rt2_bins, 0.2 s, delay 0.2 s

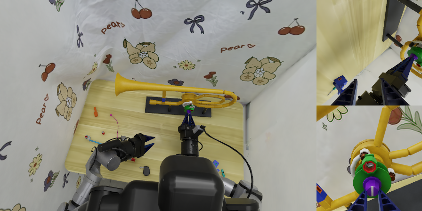R 486 -89 174, 100 1 -1, 1 -89 -46, 16. L 329 92 163, 49 -64 -59, 75 -2 66, 33. Camera 20 56 1292, 41 2 -91, 7 -100 1

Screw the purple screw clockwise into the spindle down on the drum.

0 128 128 130 128 127 128 179 128 128 128 128 128 128 172
